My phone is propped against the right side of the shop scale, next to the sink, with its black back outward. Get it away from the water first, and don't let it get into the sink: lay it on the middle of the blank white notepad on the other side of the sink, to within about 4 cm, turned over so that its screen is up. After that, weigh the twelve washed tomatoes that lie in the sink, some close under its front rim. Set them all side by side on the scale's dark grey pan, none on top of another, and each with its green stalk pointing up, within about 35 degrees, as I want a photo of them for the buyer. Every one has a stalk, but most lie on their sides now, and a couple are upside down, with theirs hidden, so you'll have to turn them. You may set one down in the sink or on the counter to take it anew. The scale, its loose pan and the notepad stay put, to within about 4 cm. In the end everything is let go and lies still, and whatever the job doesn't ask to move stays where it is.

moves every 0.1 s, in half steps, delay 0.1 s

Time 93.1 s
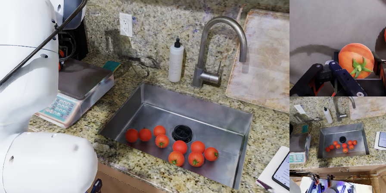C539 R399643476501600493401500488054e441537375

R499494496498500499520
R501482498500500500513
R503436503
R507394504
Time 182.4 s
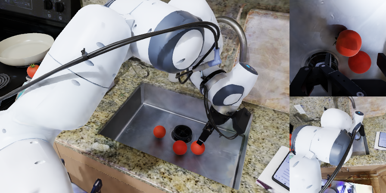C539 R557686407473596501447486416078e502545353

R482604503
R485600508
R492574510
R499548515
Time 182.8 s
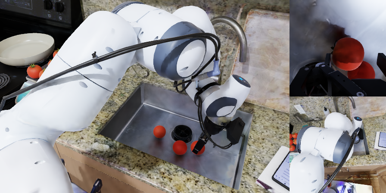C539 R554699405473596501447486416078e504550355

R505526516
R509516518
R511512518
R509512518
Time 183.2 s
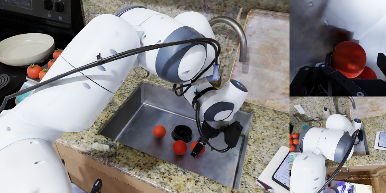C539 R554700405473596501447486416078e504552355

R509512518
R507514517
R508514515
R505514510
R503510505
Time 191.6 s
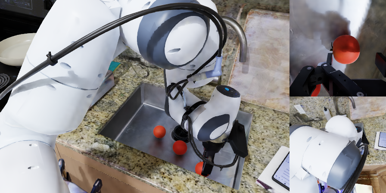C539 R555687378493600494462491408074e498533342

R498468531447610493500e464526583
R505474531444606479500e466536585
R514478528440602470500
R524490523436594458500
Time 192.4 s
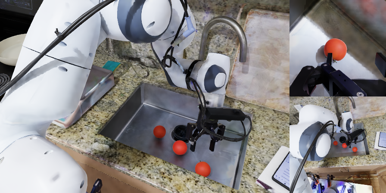C539 R552677384490586449402484491074e487541363

R531562502468530462500
R530548499481516475500
R528530499489508484500
R525514502493502489500
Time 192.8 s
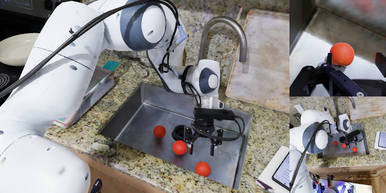C539 R553684384494580440400496505074e486549371

R521506507494500492500
R516506508496498492500
R515508507496498492500
R509510505496498494500
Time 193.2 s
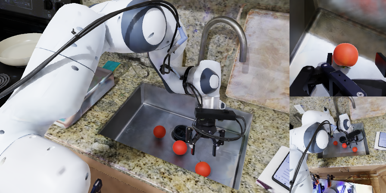C539 R555683384495579440400498506074e486551372

R507510504
R504508501
R502504501
hold
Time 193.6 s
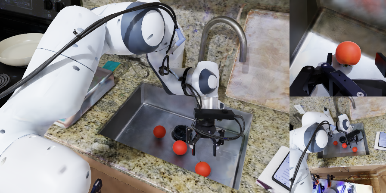C539 R556685385497578438400500505074e485553373

hold
R501496498
hold
R496498499
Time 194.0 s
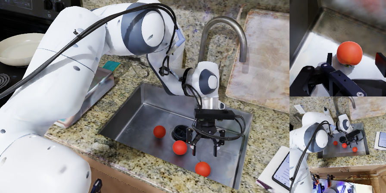C539 R556685385497578438400500505074e485553373

R496498499
R496498499
R496498499
R496498499
R496512494
R496526488
R494560475
R494590462
R497600463
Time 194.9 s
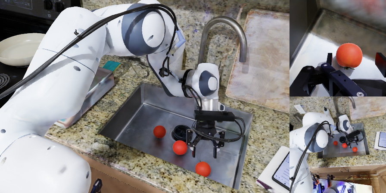C539 R556688382496578437400500505074e486555373

R498598468
R500572481
R502550494507500498500
R503528503507500498500
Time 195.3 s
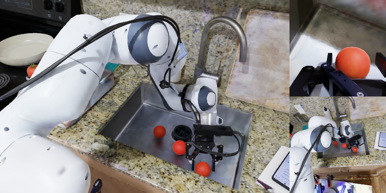C539 R555699377496577436400499505074e488560375

R501518509507502498500
R501514509507502498500
R501514509507502498500
R501514509507502498500
R501514509507502498500
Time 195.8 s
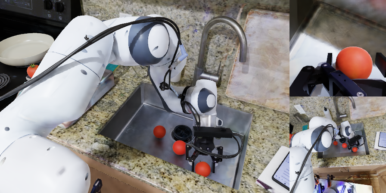C539 R555700377497577437400499504074e488561375

R500512506
R497510501
R496508499
R496506499
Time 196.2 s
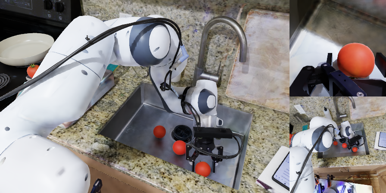C539 R556701378497579439400500505074e489561374

R496504499
hold
hold
hold
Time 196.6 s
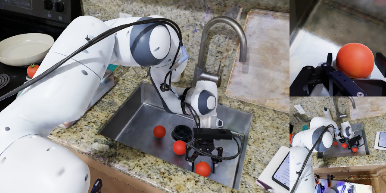C539 R555702378496579439400500506074e489561374

hold
R500498500498500499460
R500498500500500500460
R500498500500500500460
R500498500498500499460
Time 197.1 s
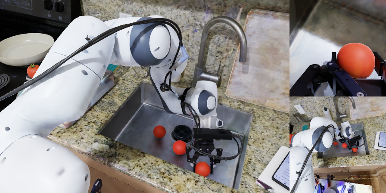C539 R555702378496579439400500506058e489561374

R500498500498500499460
R500498500498500499460
R500498500498500499460
hold
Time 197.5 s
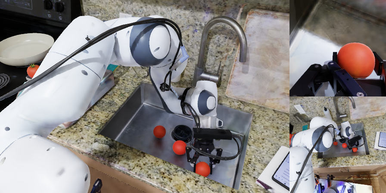C539 R555702378497579439400500506058e489561374

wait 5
R500492500
R501484503
R491454516
R480422529
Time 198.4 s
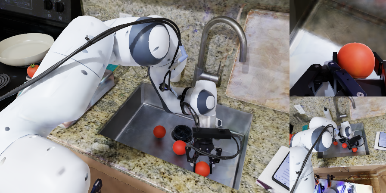C539 R555701378497579438400500505058e487560375

R445392558503498505490
R414370583507494511490
R384366597513488523490
R360370599520484536490
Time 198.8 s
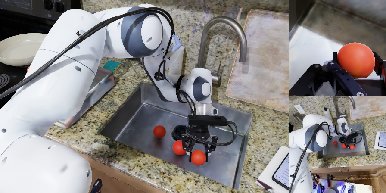C539 R547688390497579439400498503058e483553374

R353380595528476549490
R357388588535470560490
R364392581541462566490
R368394581547460568490
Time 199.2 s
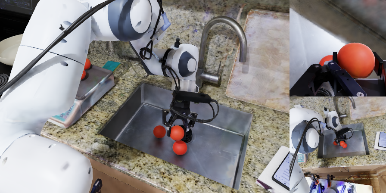C539 R525674407483584448404474488058e477541370

R373394580553458568490e510422425
R374394583557456565490e509432429
R376392581560454562490
R376390581562454561490
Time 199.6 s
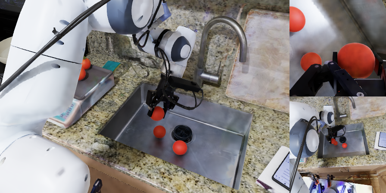C539 R503659424461586467425450456058e477533363

R376392583563454557490
R376392583567456554490
R378396584570456548490
R379398585575458548490
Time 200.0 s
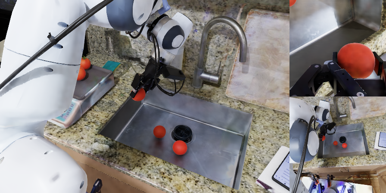C539 R483646439443581484452452427058e477529358

R381402585578460545490
R383406586581462541490
R382420590582464538490
R380432595584468534490
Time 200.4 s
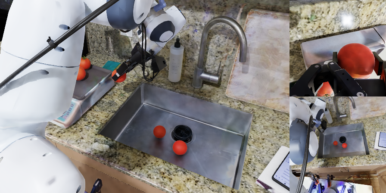C539 R466634452428569498474471408058e476527357

R380462603578474526490
R378490609571480521490
R408534588552486515490
R440568567537492510490
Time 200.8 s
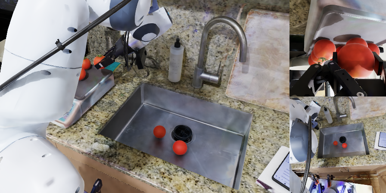C539 R446630466419558510488500401058e476529359

R477570543524496504490
R501558534516500501490
R513530530515502501490e525528513
R516508528513502500490e520518504
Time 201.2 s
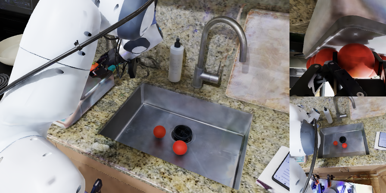C539 R441641468417555511490505401058e478534364

R517502527511502497490
R516504522511500497490
R517504520511500497490
R517504520509500497490
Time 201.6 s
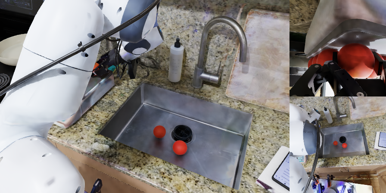C539 R441641469417554512490506401058e479536364

R517502518509500497490
R516504516508502496490
R511504510506500496490
R508504503
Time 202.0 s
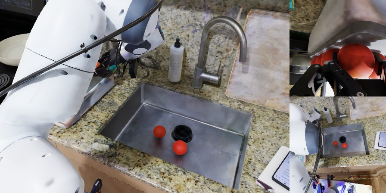C539 R442641472417554515489510401058e480536365

R504504499
R503504497
R503504497
R503502497
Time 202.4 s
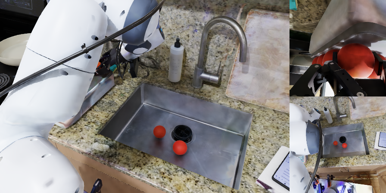C539 R443641472418555515489511401058e480536364

R503502497
R501502496
R501502496
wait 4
R501502496500500500520
R501500496500500500520
R503494497500500500520
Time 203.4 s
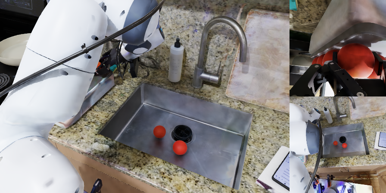C539 R443641472418556515490511401064e480536364

R504486495499500502513
R511454491
R522426484
R555408455487502494500
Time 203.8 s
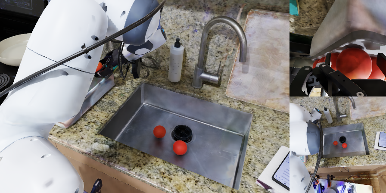C539 R447640471419556516488511401078e480534362

R585394427473506485500
R603424404458514469500
R608458388446520459500
R598498383440526453500
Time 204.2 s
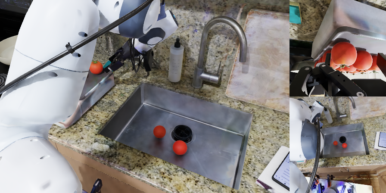C539 R464633463428569511483498401078e479529358

R586524385437530450500
R582542392437534448500
R583550401440538445500
R586554411448540441500
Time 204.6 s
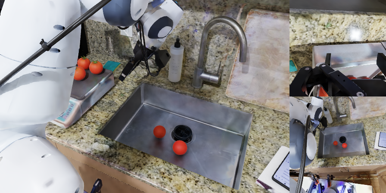C539 R482641447450587494465474410078e475524354

R590556414450542439500
R591558416456544437500
R591560416458544436500
R591564421461546432500
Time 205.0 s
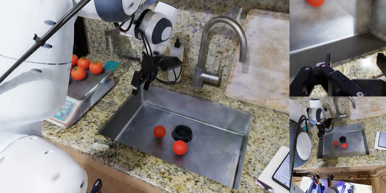C539 R501653433482596476436470429078e471525357

R590570424464546431500
R590576431468546431500
R591582435471544427500
R595590436475542429500
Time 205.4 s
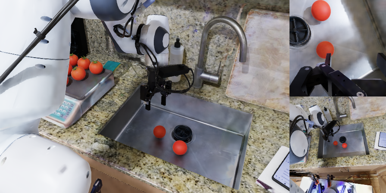C539 R515662422507592463417484447078e469528362

R598598440478540427500
R588602449485534438500
R580604461489528450500e509588568
R555584480494520466500e515574551
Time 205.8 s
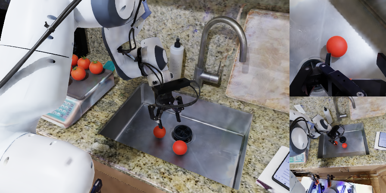C539 R529678412528582451408508461078e469537370

R535564495498514480500
R518534508499508489500
R510512514502506494500
R504498514504506495500
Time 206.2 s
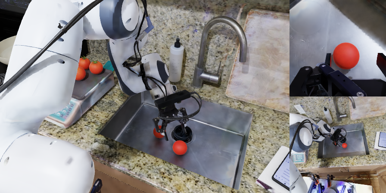C539 R533687410533579448408514463078e470545375

R503492511503506497500
R499492508503506497500
R498494506501506496500
R499494504
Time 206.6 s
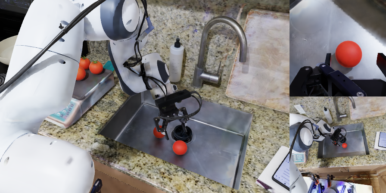C539 R534686411533579448408515464078e470545376

R497496501
R496496499
R494498498
R495498496
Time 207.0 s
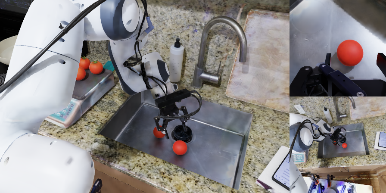C539 R534686411533579449407517466078e470545376

R494498498
R496498499
hold
hold
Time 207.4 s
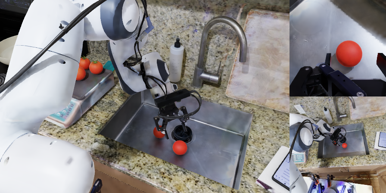C539 R534686411533579448407516466078e470545376

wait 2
R504516495
R508530490
R517562480
R526590473
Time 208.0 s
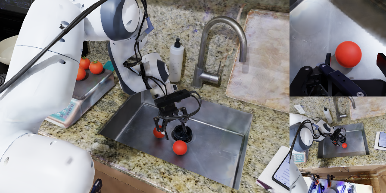C539 R534689409532578446407515466078e471548377

R531594476
R533590482
R530564493
R525542502505496497500
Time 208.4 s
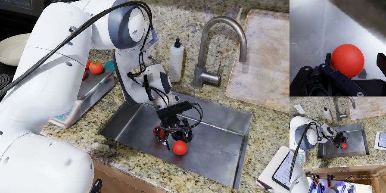C539 R536700405531578446407514467078e474553379

R518522508505496497500
R516512509505496497500
R514506509505496497500
R515506507504496499500
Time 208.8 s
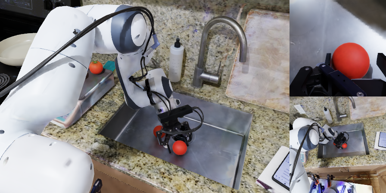C539 R537701405531578446407515467078e474555380

R513508504
R513508504
R511508504
R508506501
